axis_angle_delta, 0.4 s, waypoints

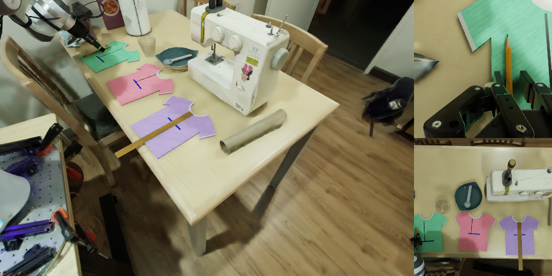R 390 732 20, 48 13 -87, 25 -97 0, 26. Camera 351 -428 552, 32 53 -78, 86 -50 1

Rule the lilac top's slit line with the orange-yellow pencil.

position: -0.2 -0.1 0.0; rotation: -0.59 -0.19 -0.79 0.3; gripper: 0.0
